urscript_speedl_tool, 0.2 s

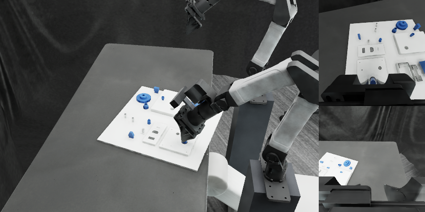R 130 600 1353, -74 67 5, 10 4 99, 74. L 94 787 852, -57 77 30, 46 0 89, 24. Camera 829, 0 61 80, 100 0 0

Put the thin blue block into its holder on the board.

speedl(in_tool([0.000, 0.000, 0.000, 0.00, 0.00, 0.00]), a=5) # right
rq_move(0) # right
speedl(in_tool([0.034, 0.001, -0.054, 0.02, 0.06, 0.01]), a=5) # left
rq_move(170) # left
